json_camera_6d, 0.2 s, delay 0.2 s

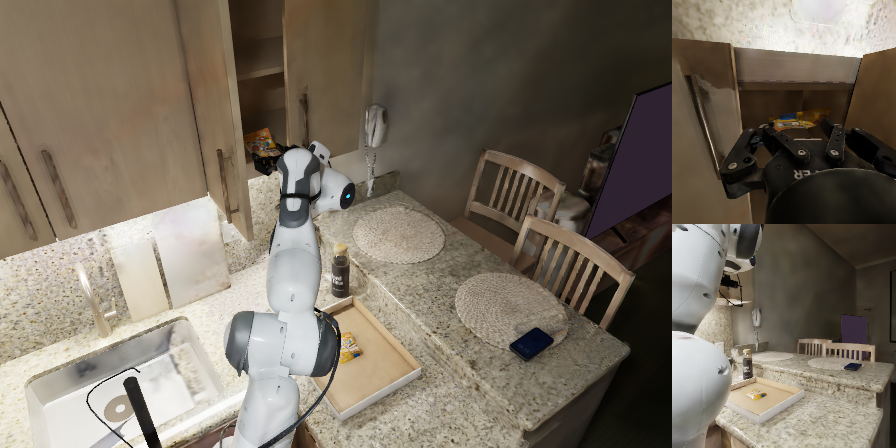R -204 -210 1413, -68 -41 60, -73 41 -55, 79. Camera 1354, 0 -82 -58
{"arm": {"position": [-0.204, -0.210, 1.413], "rotation": [0.021, 0.814, 0.580, -0.731, 0.408, -0.547], "gripper": 0.079}}

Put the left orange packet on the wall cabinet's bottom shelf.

{"arm": {"position": [-0.241, -0.247, 1.467], "rotation": [-0.003, 0.818, 0.575, -0.737, 0.387, -0.554], "gripper": 0.040}}
